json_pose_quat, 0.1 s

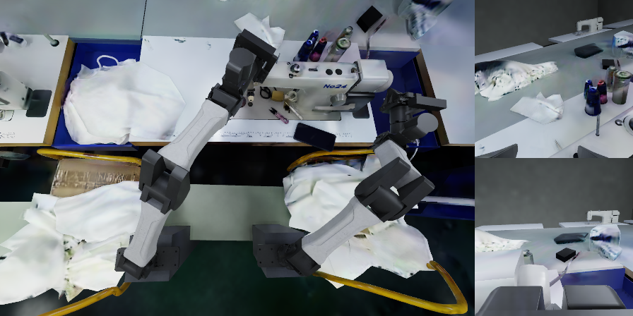R 564 -624 172, 99 -13 10, -13 -99 -2, 0. L 634 -118 238, 89 -43 -12, -45 -88 -19, 74. Camera 158 -27 756, 25 -6 -97, -1 -100 5
{"right": {"position": [0.564, -0.624, 0.172], "rotation": [0.044, 0.670, -0.051, 0.739], "gripper": 0.000}, "left": {"position": [0.634, -0.118, 0.238], "rotation": [0.085, 0.712, -0.235, 0.657], "gripper": 0.074}}

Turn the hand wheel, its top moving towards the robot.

{"right": {"position": [0.568, -0.614, 0.220], "rotation": [0.030, 0.669, -0.046, 0.741]}, "left": {"position": [0.645, -0.099, 0.252], "rotation": [0.088, 0.694, -0.233, 0.676]}}
